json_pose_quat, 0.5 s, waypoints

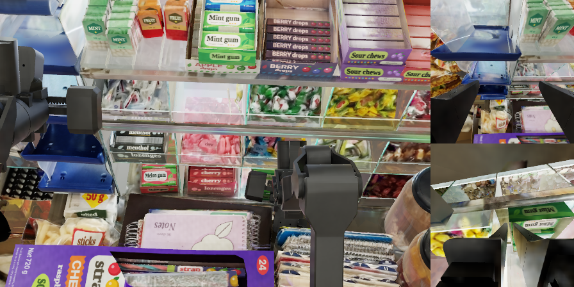R 445 -202 -5, 49 -7 -87, 16 99 1, 8. L 349 200 437, 76 -3 -64, -2 -100 2, 86. Camera -121 -65 1061, 54 3 -84, 5 -100 0
{"right": {"position": [0.445, -0.202, -0.005], "rotation": [0.253, 0.080, 0.964, -0.015], "gripper": 0.008}, "left": {"position": [0.349, 0.200, 0.437], "rotation": [0.012, 0.907, -0.004, 0.421], "gripper": 0.086}}

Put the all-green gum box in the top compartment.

{"right": {"position": [0.454, -0.202, -0.010], "rotation": [0.297, 0.085, 0.951, -0.018], "gripper": 0.010}}
